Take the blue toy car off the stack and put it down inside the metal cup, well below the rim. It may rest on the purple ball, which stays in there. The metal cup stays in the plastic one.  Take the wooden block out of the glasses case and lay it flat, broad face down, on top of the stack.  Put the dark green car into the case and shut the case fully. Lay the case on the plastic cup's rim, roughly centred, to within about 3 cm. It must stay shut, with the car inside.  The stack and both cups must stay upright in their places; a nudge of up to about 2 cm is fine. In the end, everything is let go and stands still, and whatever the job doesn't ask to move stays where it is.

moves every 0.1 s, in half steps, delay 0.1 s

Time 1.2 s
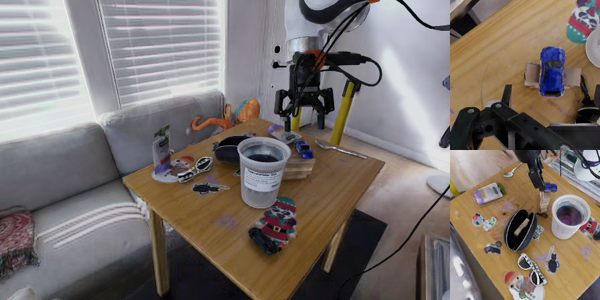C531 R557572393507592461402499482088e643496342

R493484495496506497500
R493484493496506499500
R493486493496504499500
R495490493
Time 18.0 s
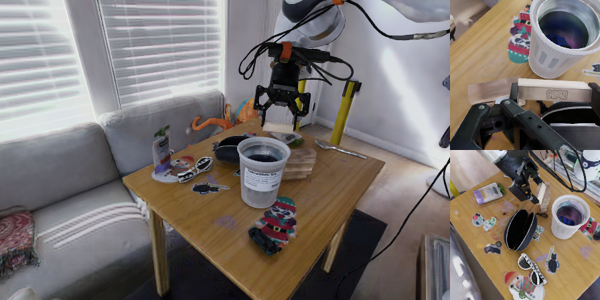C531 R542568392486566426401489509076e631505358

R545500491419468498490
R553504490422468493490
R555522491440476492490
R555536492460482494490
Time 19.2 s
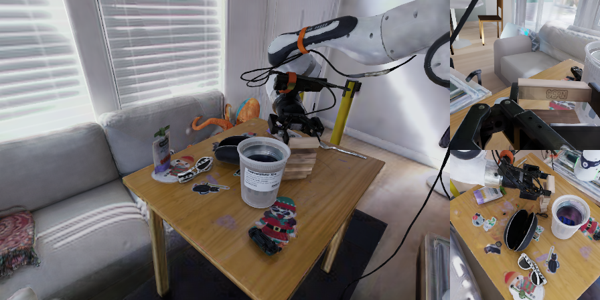C531 R555574385505520402401492494076e623518375

R505530515507500497490
R505526515509500496490
R505524515509500496490
R505524515509500496490
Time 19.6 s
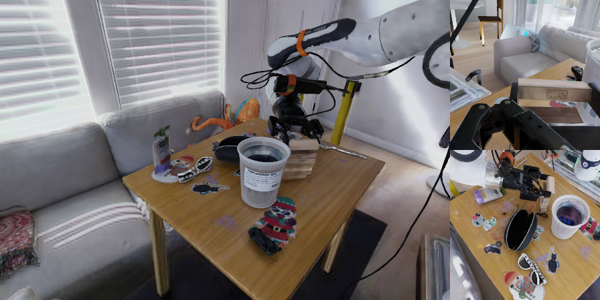C531 R555575385505519402401492494076e623519375

R504518513507500497490
R502512511
R498506508
R497502504
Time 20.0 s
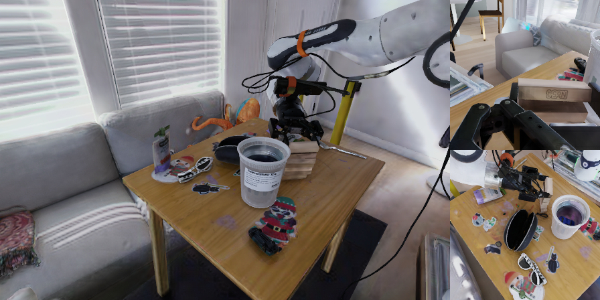C531 R556578386505523403400493494076e623519376

hold
hold
hold
hold
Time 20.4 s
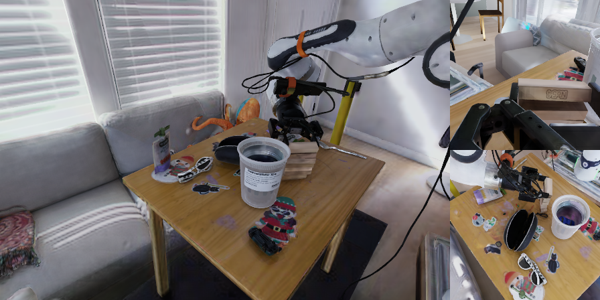C531 R556578386505523403400493494076e623519376

hold
hold
hold
hold
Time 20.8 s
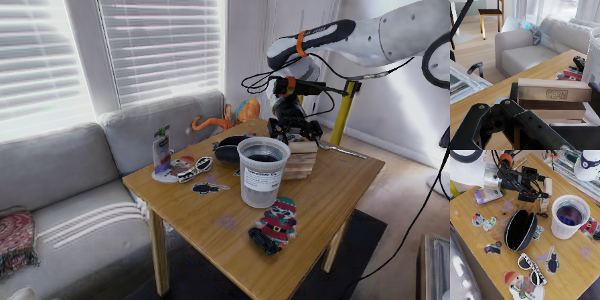C531 R556578387505523403400493493076e623519376

R502498500498500498514
R502498500498500498513
R502498500498500498513
R502498500498500498507
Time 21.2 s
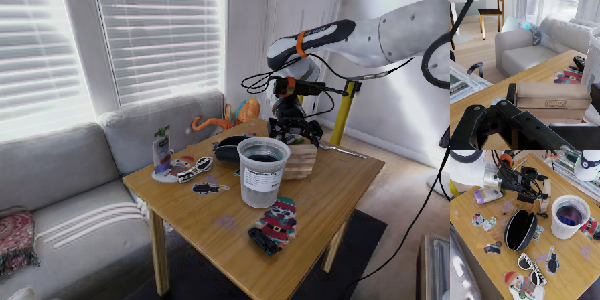C531 R555578387505523403400493493085e623519376

hold
hold
R502496498
hold
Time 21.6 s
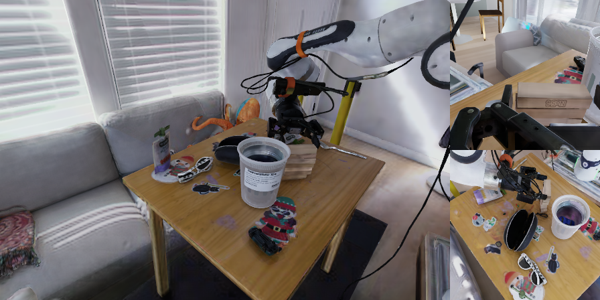C531 R556578387505522403400494493088e623519376

hold
hold
hold
R500474512
R497446524
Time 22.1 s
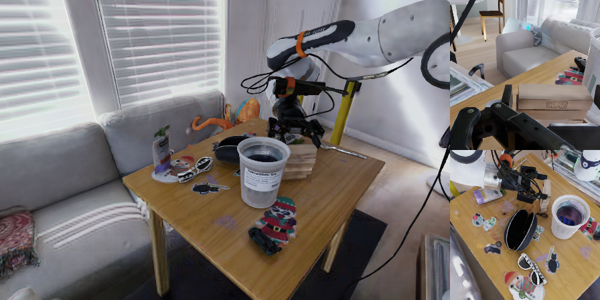C531 R556578387505522403400494493088e623519376

R487414514507498504500
R475390501513496507500
R454382462534488513500
R439380427554480517500
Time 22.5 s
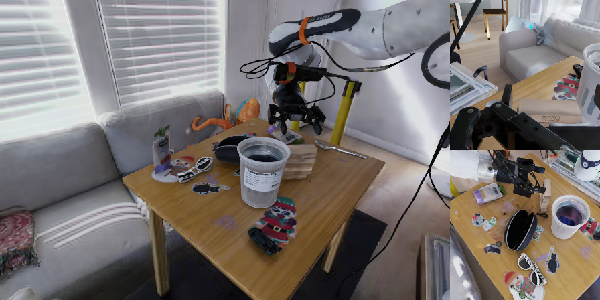C531 R555566389508528404401493490088e623517373

R429396396573472521500
R424416381587468523500
R423442375593468527487
R425460375590470528487
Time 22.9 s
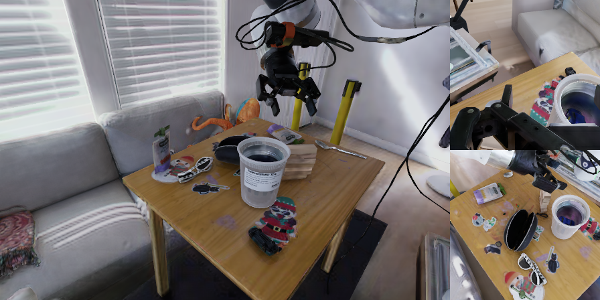C531 R545552376517557420404491473087e623510362

R428488378588472528477
R434512379588474528486
R440550382578478526476
R444580381569482522484
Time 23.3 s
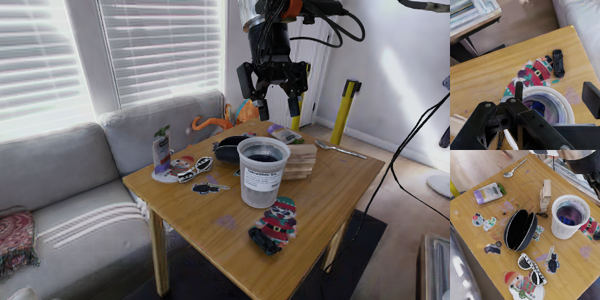C531 R531547357517589457411495455065e627501344

R461620400546488515487
R475648422529492510493
R493668454513496507500
R505674476507498504500
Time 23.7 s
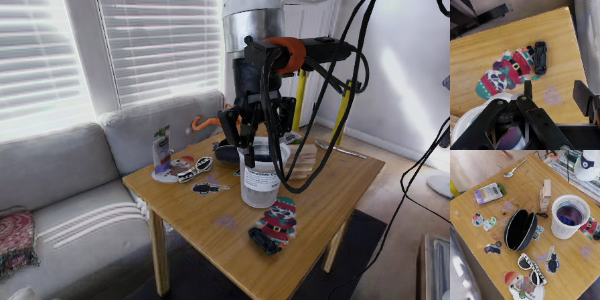C531 R522561340512597479414500449050e632498335

R519666485505498503500
R524654482505498503500
R524620480505496505500
R520588480503494505500
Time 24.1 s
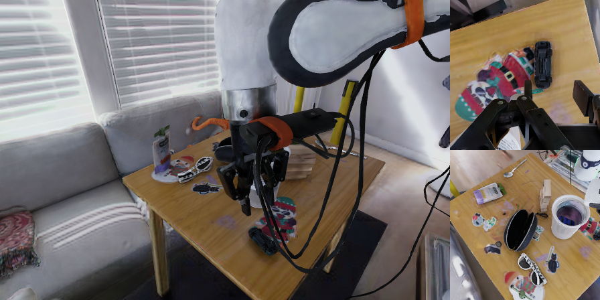C531 R523585337513597480413501451050e632498334

R515550487503494505500
R510526492503494507500
R507512493503494507500
R507508495503494507500
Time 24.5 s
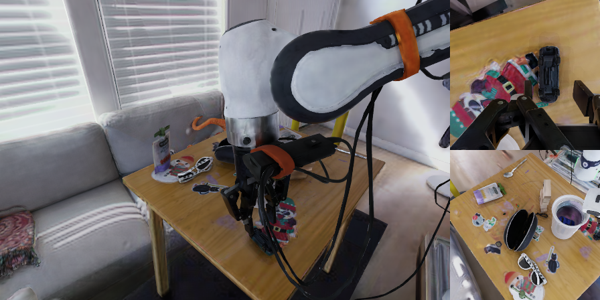C531 R524593336513597481413502451050e631498334

R507506493503494505500
R507506493503494505500
R509504494503494505500
R509502498501496504500
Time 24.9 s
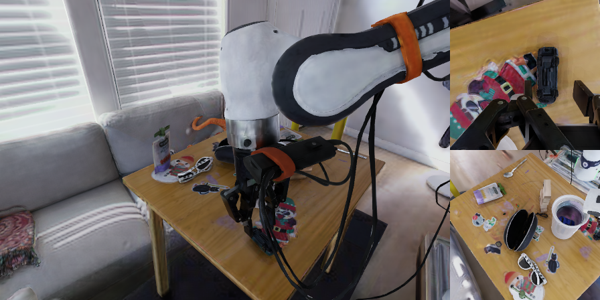C531 R524594335512598481414501450050e632498334

R508500502
R505498503
hold
hold
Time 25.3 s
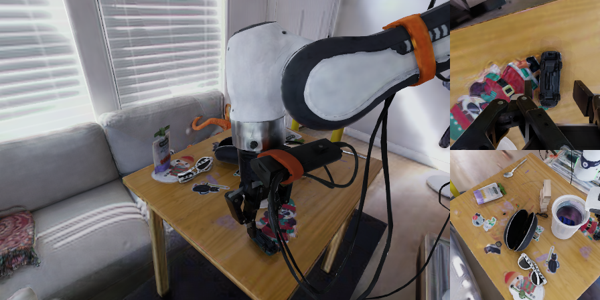C531 R526594335511598482414500448050e634497333

R497502504
R497502504
R497502504
R496502501
R496502499
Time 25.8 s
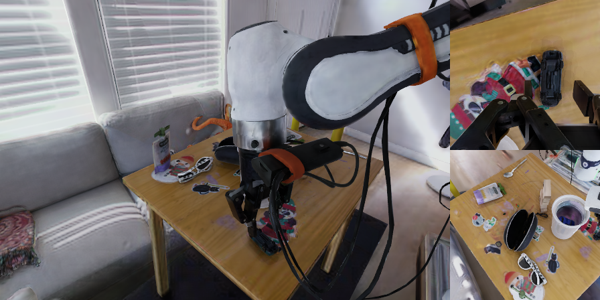C531 R526594335510598482414500449050e634497333

R496502499
R496502499
R495518495
R496532491
R496542489
R497544485
R499536484
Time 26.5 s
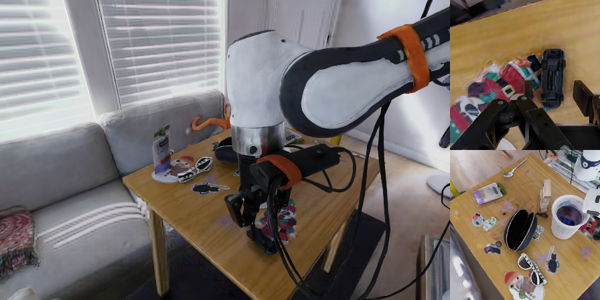C531 R525598336511598482414500449050e633497333

R499526484
R499514485
R500506488
R500502490
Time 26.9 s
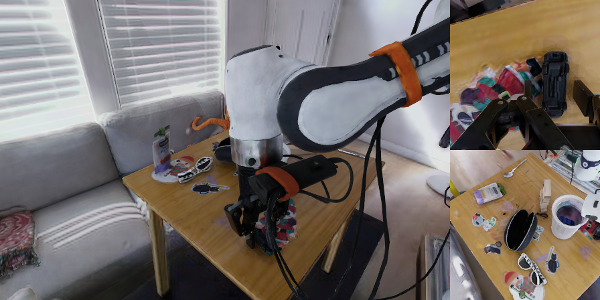C531 R525602335511598482414500449050e632498334

R500500490
R500500490
R500500490
R500500492500500500460
R499500494500500500460
R501500496500502500460
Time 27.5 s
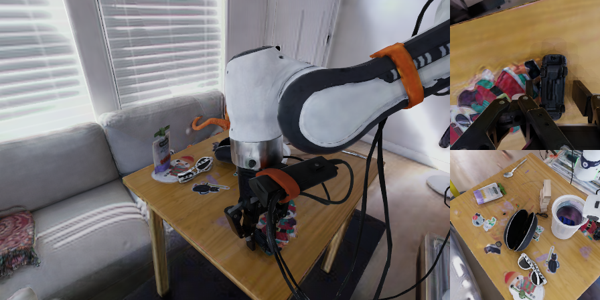C531 R525602334511598482414500448043e632498333

R500500498500502500462
R500500500500502500471
R500500500500502500475
R500500500500502500475
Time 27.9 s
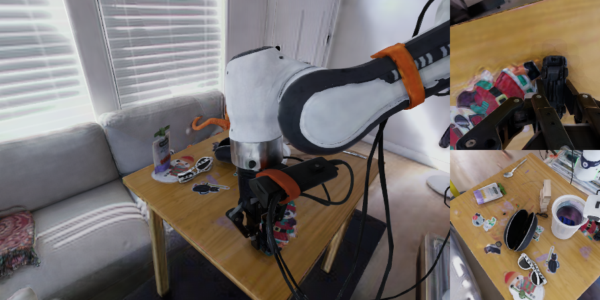C531 R525602334511598482414500448025e632498333

R500500500500502500475
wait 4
R497464505
R494428511
R489378516
